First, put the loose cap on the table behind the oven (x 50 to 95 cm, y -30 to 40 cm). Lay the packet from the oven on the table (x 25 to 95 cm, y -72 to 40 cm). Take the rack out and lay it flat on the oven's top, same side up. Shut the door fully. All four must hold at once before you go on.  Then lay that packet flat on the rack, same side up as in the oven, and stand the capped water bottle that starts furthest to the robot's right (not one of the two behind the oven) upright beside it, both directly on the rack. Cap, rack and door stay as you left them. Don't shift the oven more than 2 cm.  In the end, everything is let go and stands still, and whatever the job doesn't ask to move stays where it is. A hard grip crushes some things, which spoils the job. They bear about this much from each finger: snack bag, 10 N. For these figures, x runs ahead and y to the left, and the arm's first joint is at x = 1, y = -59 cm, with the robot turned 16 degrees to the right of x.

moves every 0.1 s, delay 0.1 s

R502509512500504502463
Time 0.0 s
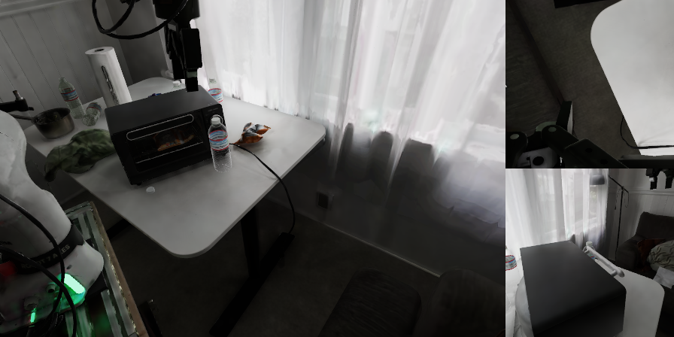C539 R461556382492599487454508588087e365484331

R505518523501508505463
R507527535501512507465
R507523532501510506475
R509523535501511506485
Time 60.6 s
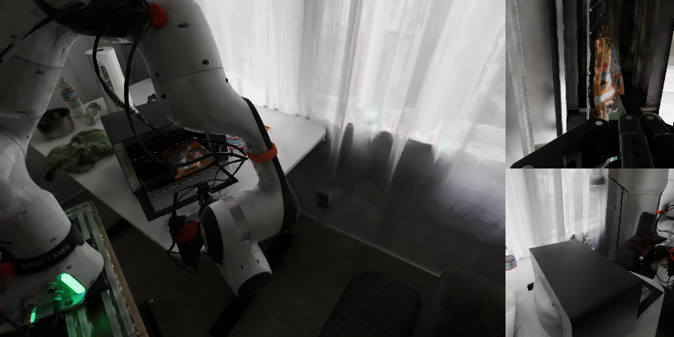C539 R450627395455511589494401509000e446514365

R497499496
R497499496
R489509488494500498500
R481520480488498495500
R478521480488498495500
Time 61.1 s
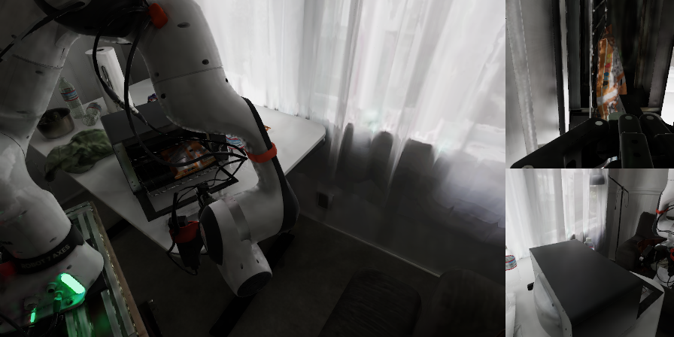C539 R450630393456515589492401513000e445514365

R473519480487496494500
R473516482488495494500
R474514483489495494500
R476510485490495494500
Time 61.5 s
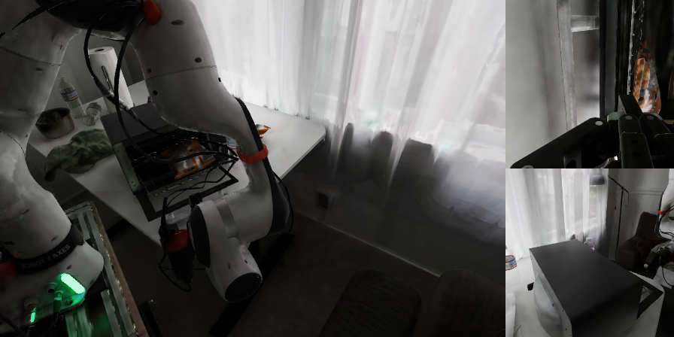C539 R445638388456529585487404526000e443512367

R480506488493496495500
R481503492495497496500
R482502495497497497500
R482502496498497498500
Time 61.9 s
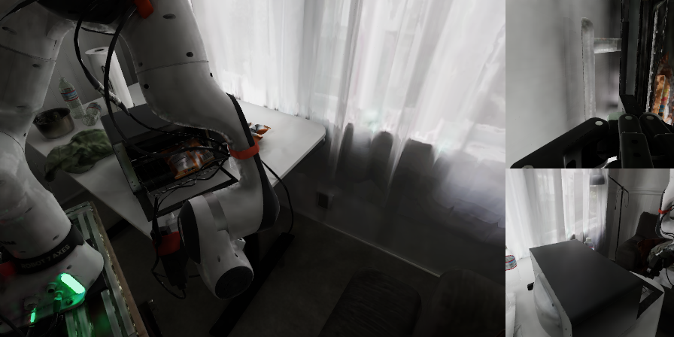C539 R442641386456536582484407532000e441510368

R483502497498497498500
R484502497498497498500
R484503498498498498500
R486502498499498498500
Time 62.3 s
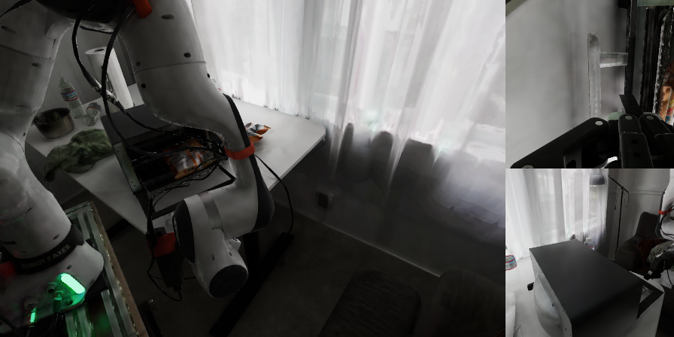C539 R439642386455537581483407533000e441510369

R488500499
R492499499
R493499500
R494499500
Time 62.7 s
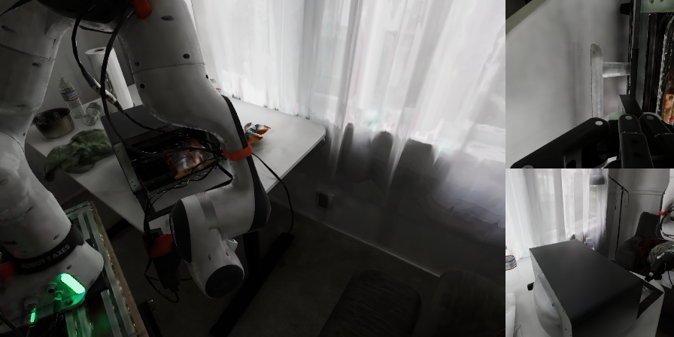C539 R438643385455538581483407533000e440510369

R494498500
R495498500
R496498500
R498498500
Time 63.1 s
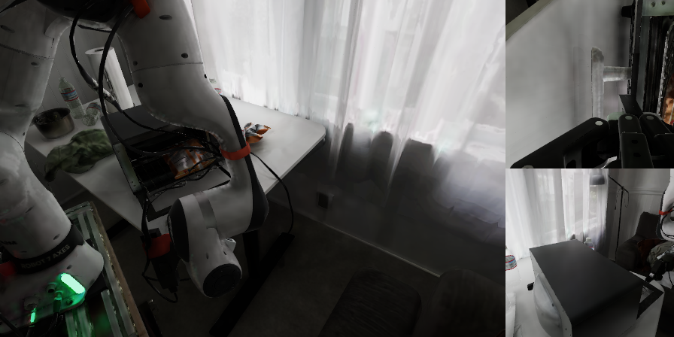C539 R436643385455538581481408533000e440509369

hold
hold
hold
hold
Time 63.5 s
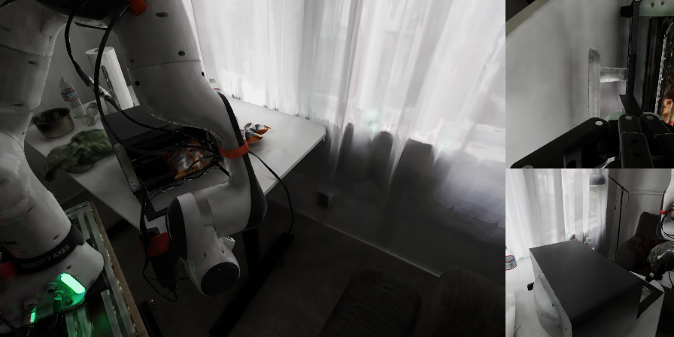C539 R436642386455538581481408533000e439508369

hold
R497501502
R495501505
R494501508
R493501510
R494501512
R496501512
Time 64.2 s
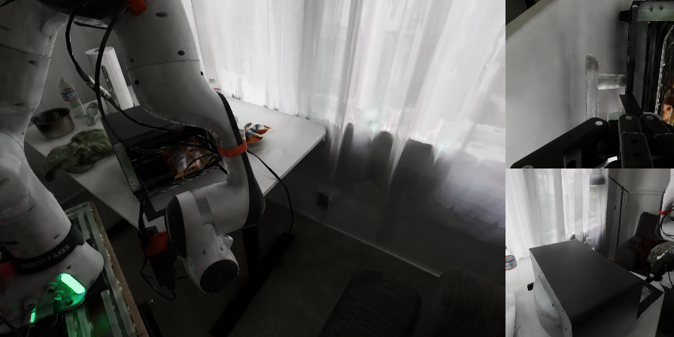C539 R434642387453538580481408533000e439508369

R497501513
R495501515
R493501517
R491501519
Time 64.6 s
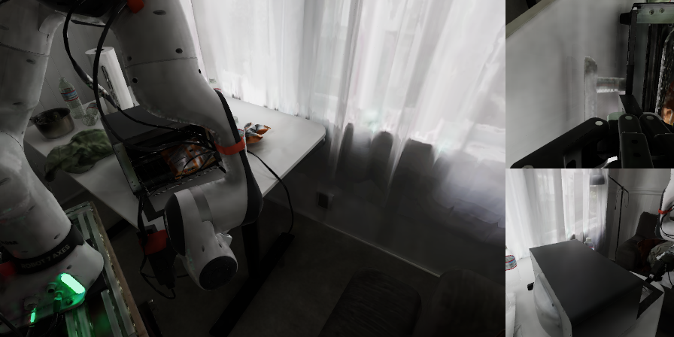C539 R434642387454539579480408534000e438507369

R489501522
R487501524
R485501526
R483501528
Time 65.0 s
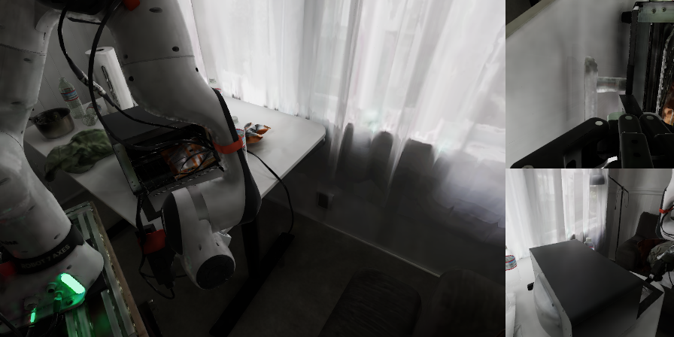C539 R434642387455540580479409535000e437506369

R483501528
R481501531502500503500
R479501533502500503500
R479501533502500503500
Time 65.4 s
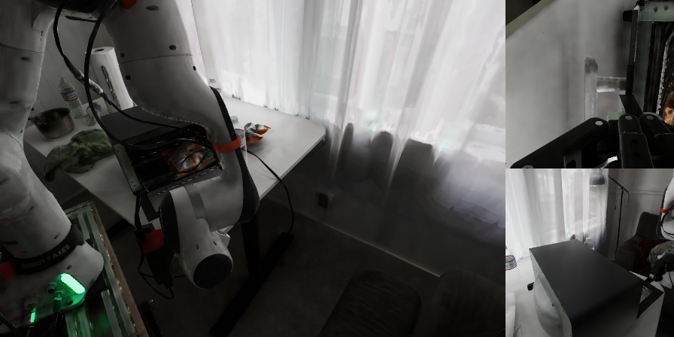C539 R434642387456541580479409535000e436505368

R479501533502500503500
R479501533502500503500
R478501533503499504500
R478501533503499504500
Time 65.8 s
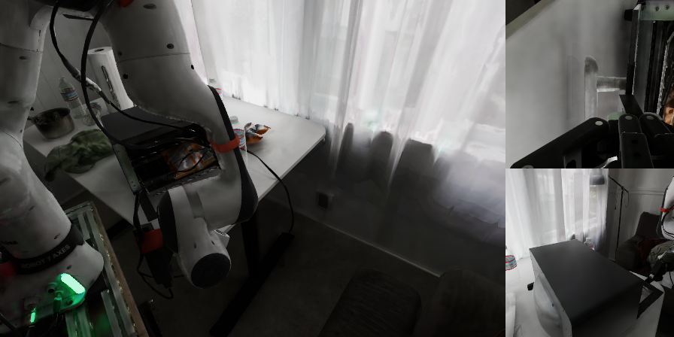C539 R434642387457542580478409536000e436505368

R478501533503499504500
R478501533503499504500
R478501533503499504500
R478501533503499504500
R478501533503499504500
R478501533503499504500
R478501533503499504500
R478501533503499504500
R478501533503499504500
R500500500500500500500
hold
R503500496
R503500497
R503500497
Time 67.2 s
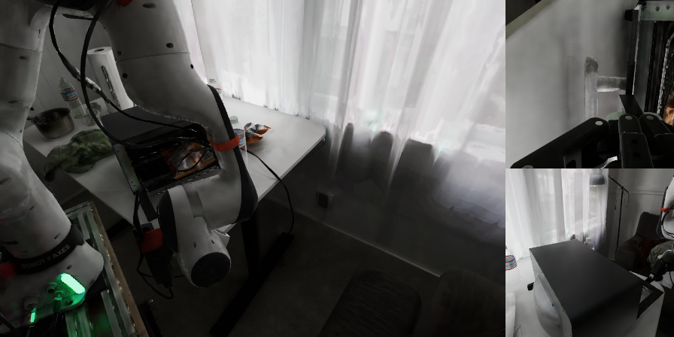C539 R434642387457542580478409536000e436505368

R502500498
R502500498
R502500498
R499499502
R496498505502499502500
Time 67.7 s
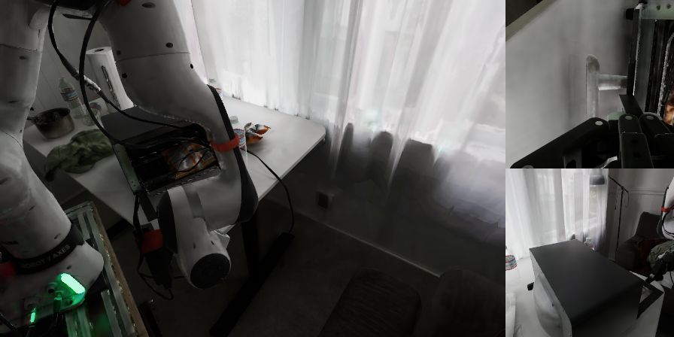C539 R434642386457543580478410537000e436505368

R493497510503499502500
R490496513503499503500
R489496514503499503500
R486496517503500503500
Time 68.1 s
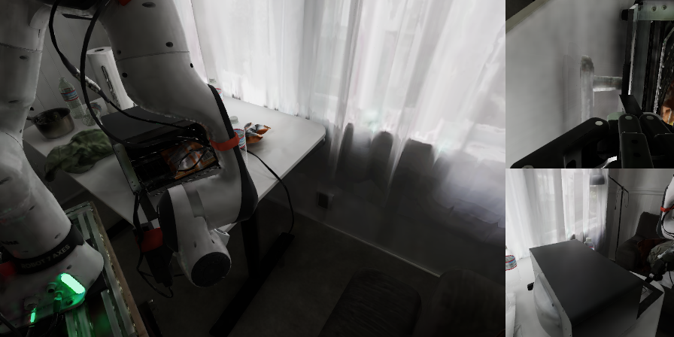C539 R434642387456541580478409535000e435505368

R483495521504499504500
R480493525505499505500
R477492529505499505500
R474491532505499505500
R472490535505499505500
R470489538505499505500
R469489539504499504500
R500500500500500500500
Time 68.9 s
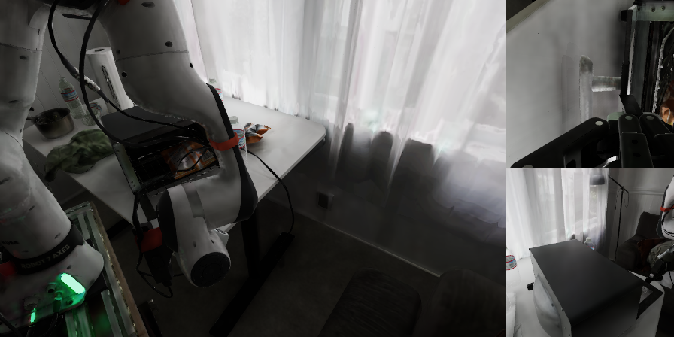C539 R433641388456541580478409535000e435504368

R500500500
R504502495
R504502495
R503502496
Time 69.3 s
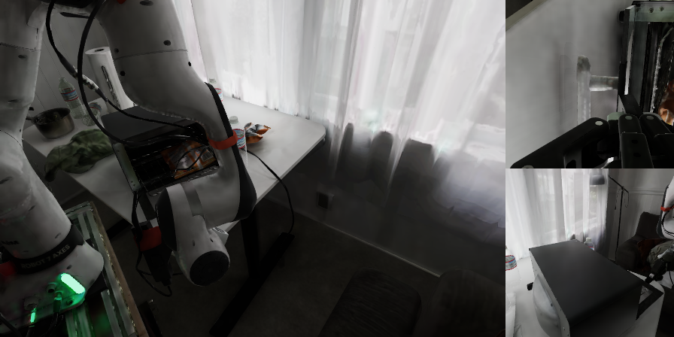C539 R433641387456541580478409535000e435504368

R503502497
R502502498
R502502498
R503505497501500501500
R503508496
R502509498502499502500
R500508500503499503500
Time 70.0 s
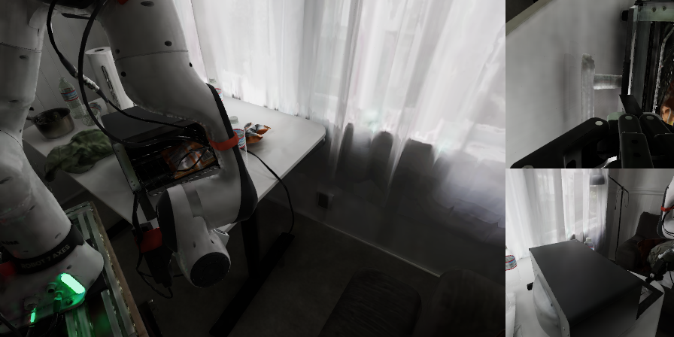C539 R434642386456542580478409535000e436505369

R493504513503500503500
R486500523503500503500
R482497533503500503500
R478495541503501503500
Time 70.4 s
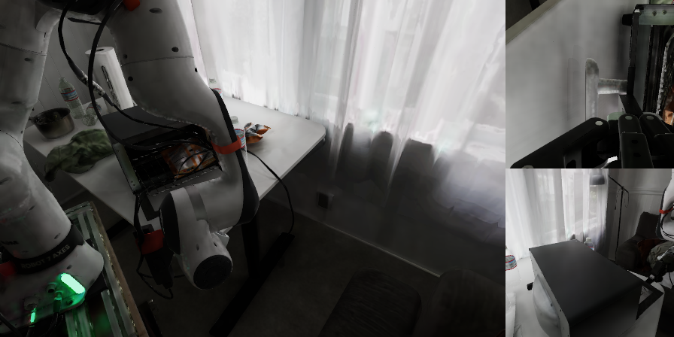C539 R433643387455540580479408534000e437507369

R477495541503501503500
R474494547503501503500
R500500500500500500500
R500500500
R498500506
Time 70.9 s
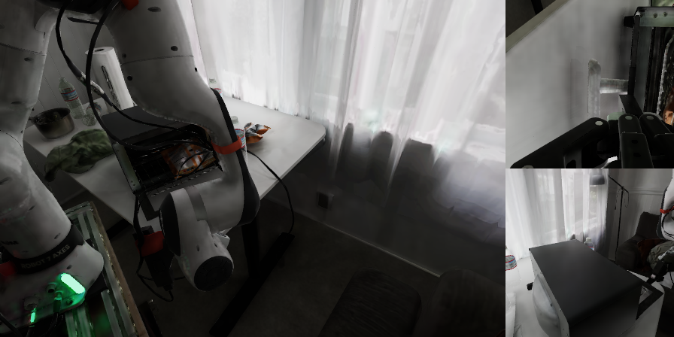C539 R433642385454541579478409535000e437506369

R498500506
R498500506
R498500505
R499500505
R500500504
R501500503
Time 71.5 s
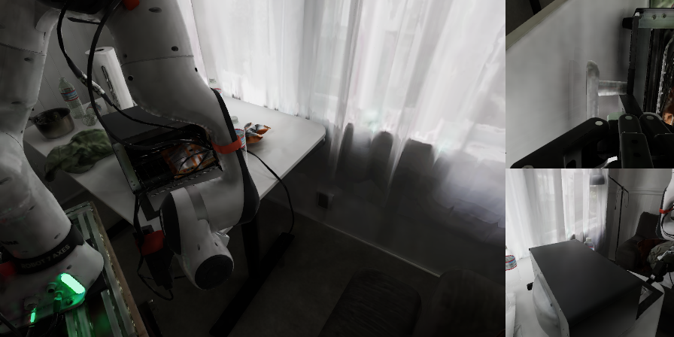C539 R432642386453540579479408534000e437506369

R501500502
hold
hold
hold
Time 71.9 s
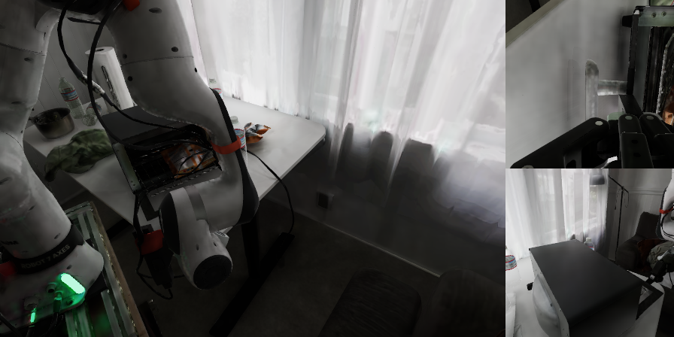C539 R432643387454540579479408534000e437506369

hold
hold
R491500491499495499500
R482501482498491499500
R472501475496486498500
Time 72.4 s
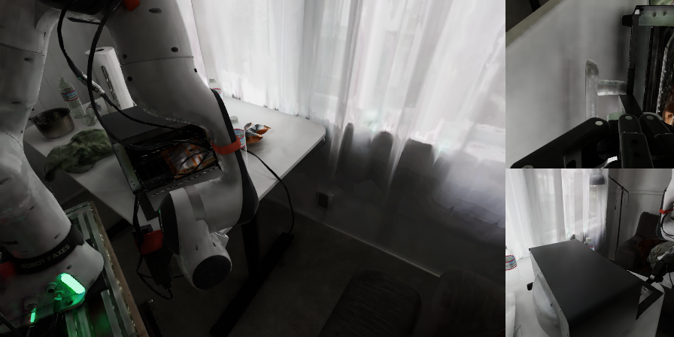C539 R431643386454540579478408534000e437506369

R466501471495484498500
R469500478495486498500
R474499485496489498500
R479497495497492498500
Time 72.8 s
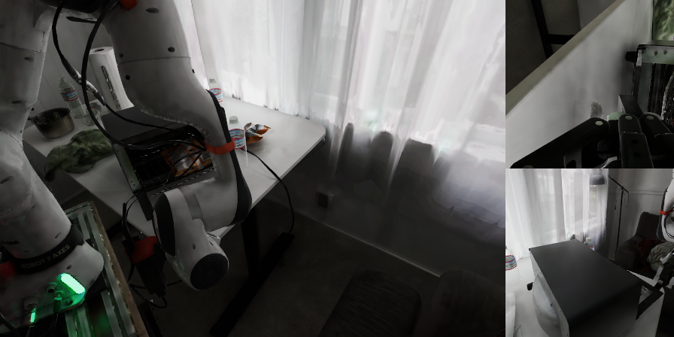C539 R423644381446543572474410534000e436506370

R483495501498494499500
R481492508499495499500
R479490514500496500500
R477489517500497500500
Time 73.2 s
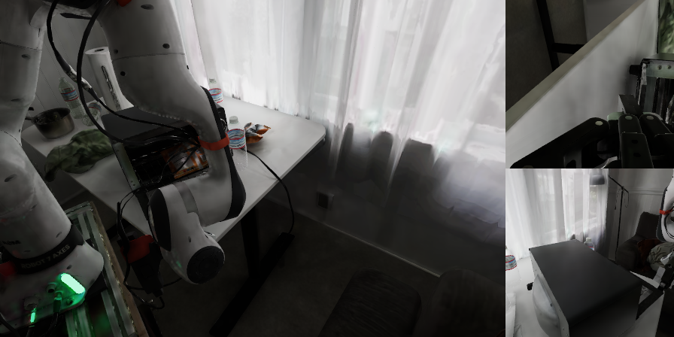C539 R420644381444545570471411535000e433504371

R479490518
R483492515
R487494511
R489496509
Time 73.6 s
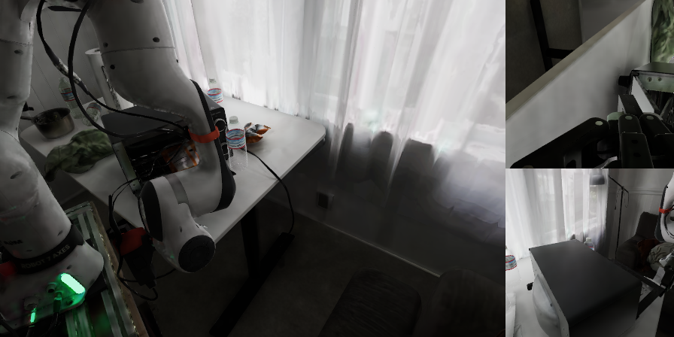C539 R414642385443544569470410533000e430501371

R490497508
R490498507
R487497509
R484496510
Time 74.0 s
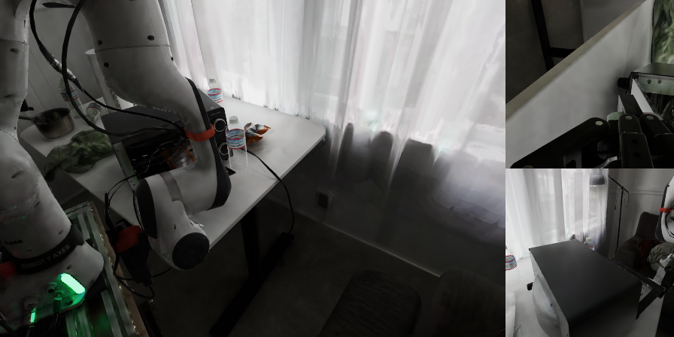C539 R413642385444546569470411534000e428500371

R482496512
R480496513
R479496514
R480497513
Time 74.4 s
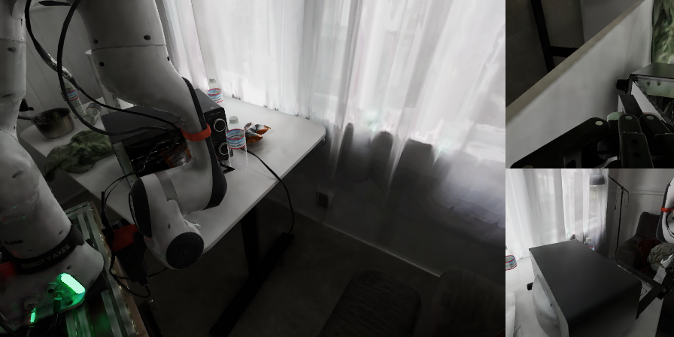C539 R411642386445546570470411535000e428499370

R479497514
R476497516501497502500
R473497517501497502500
R474497516501496502500
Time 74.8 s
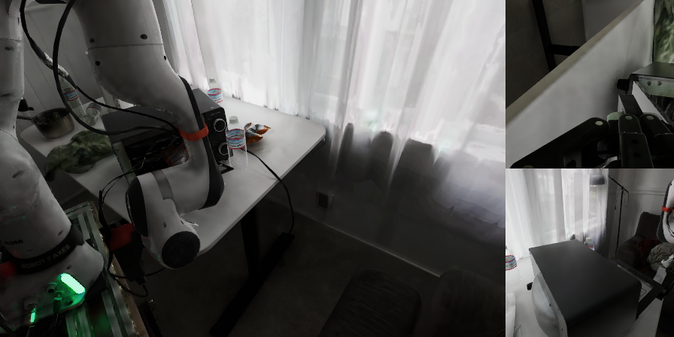C539 R410642387446546570471411535000e427499370

R473497517501496502500
R500500500500500500500
hold
hold
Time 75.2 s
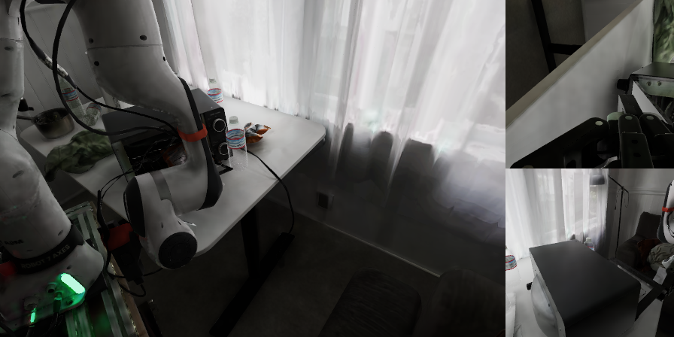C539 R410642387446546571471411536000e427499370

hold
R504500495
R508500490
R512501485
R515501481
R516501478501497501500
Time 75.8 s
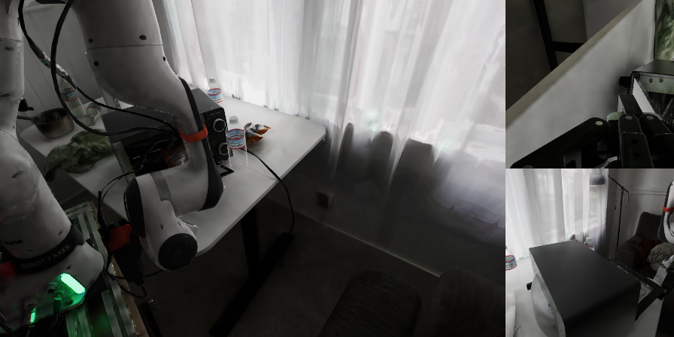C539 R412642385448547571470412537000e428499369

R516501477502496502500
R516500477502494503500
R514500479503493504500
R512500481503493504500
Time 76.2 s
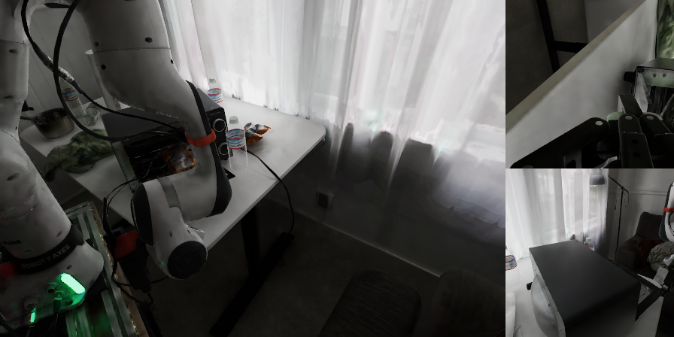C539 R416643381446546570470411535000e431501369

R508500485502494504500
R507499488502494504532
R507498492503492505532
R508499493503491505530
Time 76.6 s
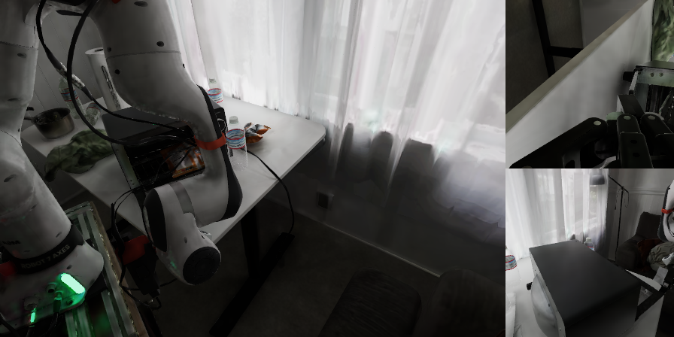C539 R419642379442543569470410532011e434504370

R510500493503491505520
R508501493502492505511
R505502492501494504500
R502502492500495504500
